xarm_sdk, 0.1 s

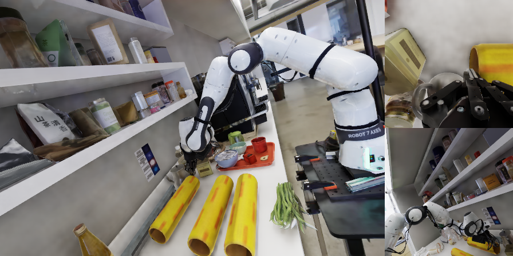R 742 -90 82, 30 -4 -95, 10 99 -1, 0. Camera 239 763 543, 41 -89 -20, -87 -32 -37
arm.set_servo_cartesian([742.1, -89.9, 81.6, -179.4, 17.8, 174.2])
arm.set_gripper_position(3)

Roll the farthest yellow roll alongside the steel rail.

arm.set_servo_cartesian([754.5, -68.1, 76.4, -179.8, 18.2, 174.1])
arm.set_gripper_position(4)
